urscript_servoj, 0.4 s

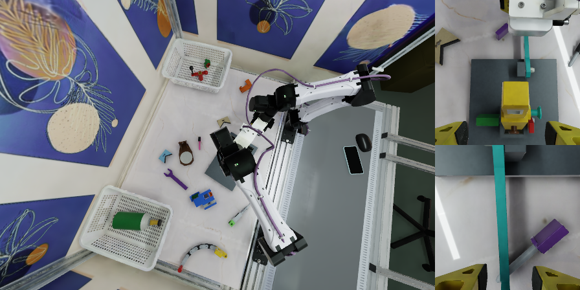R joints 19 66 44 -55 -12 -54, 192 -204 82, 13 27 -96, 96 -27 5, 27. L joints -44 112 116 -74 28 56, 256 -55 221, -12 -54 -84, -97 24 -2, 49. Camera 293 115 847, 8 -22 -97, -95 -31 -1
servoj([0.3338, 1.1453, 0.7653, -0.9624, -0.2141, -0.9461]) # right
rq_move(182) # right
servoj([-0.7671, 1.9494, 2.0164, -1.2894, 0.4885, 0.9701]) # left
rq_move(121) # left

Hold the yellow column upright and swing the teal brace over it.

servoj([0.3264, 1.1640, 0.7544, -0.9670, -0.2572, -0.9610]) # right
rq_move(183) # right
servoj([-0.7660, 1.9530, 2.0293, -1.3376, 0.4615, 0.9873]) # left
rq_move(122) # left
